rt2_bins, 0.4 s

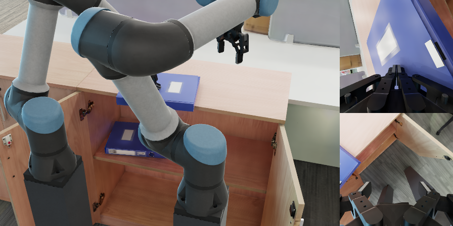R 333 -249 739, 3 -2 -100, -67 -75 -1, 85. L 531 68 465, 70 -38 -60, -53 29 -80, 1. Camera -902 -421 1336, 80 24 -55, 29 -96 0

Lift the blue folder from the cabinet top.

0 128 128 128 128 128 128 0 124 130 143 128 127 128 254
